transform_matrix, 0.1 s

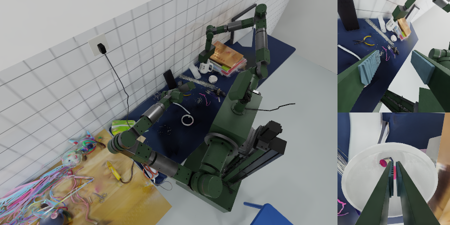R 379 -591 80, -1 -7 -100, -27 -96 7, 4. L 309 -107 302, -10 -82 -56, -65 -37 66, 58. Camera 51 574 1162, 27 -45 -85, -86 -51 0
right matrix: 0.963 -0.271 -0.015 0.379 -0.271 -0.960 -0.073 -0.591 0.005 0.074 -0.997 0.080; gripper: 0.004
left matrix: 0.750 -0.653 -0.104 0.309 -0.436 -0.370 -0.821 -0.107 0.498 0.661 -0.562 0.302; gripper: 0.058

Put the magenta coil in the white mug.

right matrix: 0.963 -0.270 -0.023 0.378 -0.271 -0.959 -0.087 -0.593 0.002 0.090 -0.996 0.070; gripper: 0.000
left matrix: 0.750 -0.654 -0.104 0.309 -0.435 -0.369 -0.821 -0.107 0.498 0.661 -0.562 0.302; gripper: 0.057
